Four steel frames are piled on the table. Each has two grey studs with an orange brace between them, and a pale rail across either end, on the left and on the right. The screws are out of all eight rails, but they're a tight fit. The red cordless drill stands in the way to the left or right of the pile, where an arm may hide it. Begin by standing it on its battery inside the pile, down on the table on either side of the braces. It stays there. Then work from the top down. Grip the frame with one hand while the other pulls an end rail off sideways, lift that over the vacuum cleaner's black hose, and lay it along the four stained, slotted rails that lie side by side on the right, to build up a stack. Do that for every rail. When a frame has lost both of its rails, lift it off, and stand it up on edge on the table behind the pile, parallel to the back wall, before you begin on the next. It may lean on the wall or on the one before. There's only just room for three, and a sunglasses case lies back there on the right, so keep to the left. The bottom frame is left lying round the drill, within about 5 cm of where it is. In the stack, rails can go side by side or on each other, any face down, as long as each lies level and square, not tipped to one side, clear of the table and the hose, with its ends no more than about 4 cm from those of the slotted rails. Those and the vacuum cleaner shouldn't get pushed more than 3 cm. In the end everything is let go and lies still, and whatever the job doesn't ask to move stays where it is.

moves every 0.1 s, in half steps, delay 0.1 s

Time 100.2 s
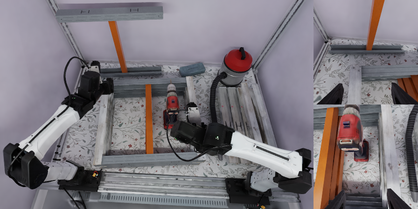C561 R528680325490579561599508506063 L437680384506553584600490499069

R446494508511510496500 L484568402447500504500
R445498514511510496500 L484570397445500503500
R447498519512510497500 L483570395445500503500
R446506530512508497506 L482572392445500505500
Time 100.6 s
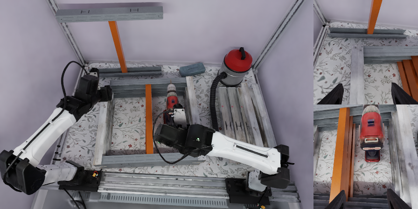C561 R514681325488577562599510506063 L435685374508567574599489499069

R448512535512508497506 L480574391445500505500
R449512542512506499500 L479572395446500506500
R448516553513506501500 L481568405451498506500
R451518561514504502500 L483564415457498506500
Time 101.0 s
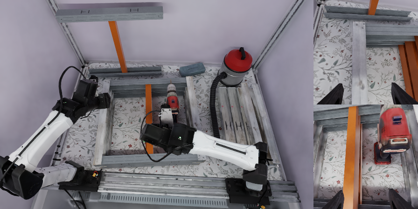C561 R503686328488577563599511506068 L434689364510577562599487500069

R457518564514504502500 L484562422459498507500
R464518572513504500500 L484558435465498508500
R473514571513504500500 L484554444469500510500
R483510565512504499500 L485550453473500510500
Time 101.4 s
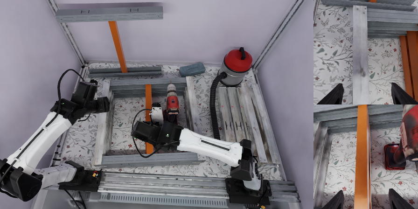C561 R494692334485575565599514506068 L434691359511582556599486501069

R491506553512504499500 L484548455475500510500
R494500546510504498500 L486546456477500511500
R499494539510504498500 L485546457477498511500
R503494537508504497500 L485542462477498511500
